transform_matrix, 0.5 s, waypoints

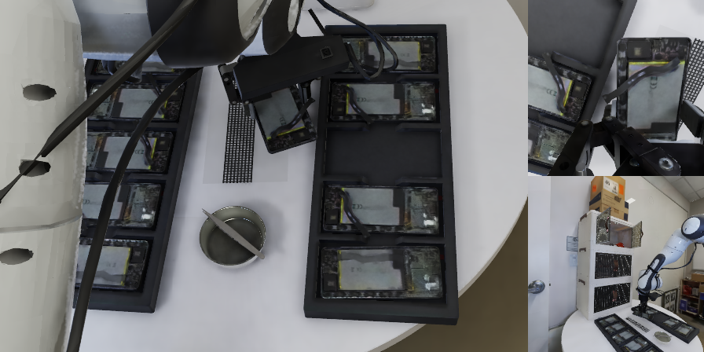R 634 -81 57, -1 -1 -100, -35 94 0, 71. Camera 0 -207 864, 53 14 -83, 8 -99 -12
matrix: -0.936 -0.353 -0.013 0.634 -0.353 0.936 -0.009 -0.081 0.015 -0.004 -1.000 0.057; gripper: 0.071

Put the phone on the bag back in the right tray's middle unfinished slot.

matrix: -0.511 -0.859 -0.004 0.598 -0.859 0.511 -0.001 -0.160 0.003 0.003 -1.000 0.068; gripper: 0.048
